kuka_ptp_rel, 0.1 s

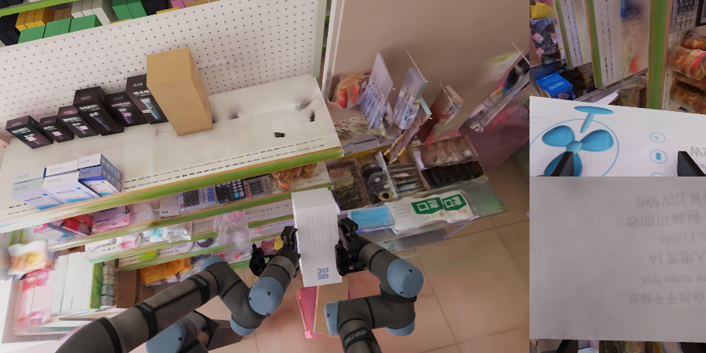R joints -57 -95 -130 -7 106 -90, 494 -48 -119, 35 56 -75, 66 42 62, 88. L joints -111 -85 -142 -3 105 -131, 420 69 -120, 68 1 -74, 67 42 62, 88. Camera 190 -21 868, 37 26 -89, 43 -90 -9

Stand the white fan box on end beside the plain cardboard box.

R: PTP_REL {A1 0.09, A2 0.24, A3 0.53, A4 -0.52, A5 0.01, A6 -0.01}
L: PTP_REL {A1 0.36, A2 0.71, A3 0.35, A4 -0.93, A5 -0.17, A6 0.25}
